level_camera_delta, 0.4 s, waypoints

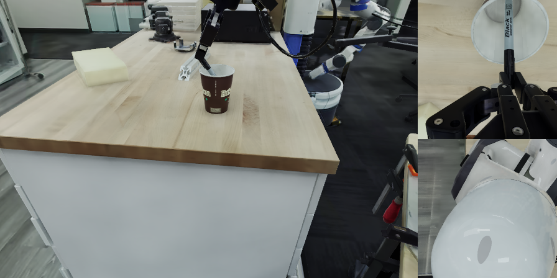R -20 176 626, -38 92 1, -3 0 -100, 13. Camera 324, 0 56 83, 100 0 0

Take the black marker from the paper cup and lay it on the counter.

R443435505499501465487
